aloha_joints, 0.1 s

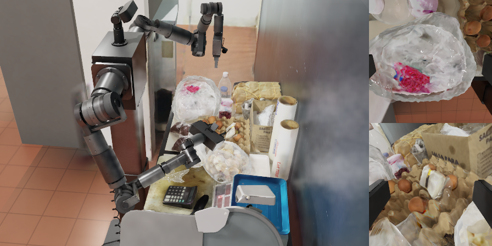R joints 114 -77 -113 -96 67 53 -24, 450 -23 222, 46 84 -28, 79 -53 -31, 63. L joints -148 -62 126 -119 -78 134 -70, 420 401 371, 0 -2 -100, -3 -100 2, 80. Camera 449 -1623 1348, -8 82 -56, 99 10 0
[-2.579, -1.083, 2.194, -2.070, -1.358, 2.332, -1.222, 1.00, 1.987, -1.344, -1.970, -1.674, 1.172, 0.917, -0.424, 0.78]

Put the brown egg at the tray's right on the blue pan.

[-2.579, -1.083, 2.194, -2.070, -1.358, 2.332, -1.222, 1.00, 2.115, -1.425, -2.042, -1.554, 1.145, 1.022, -0.444, 0.77]
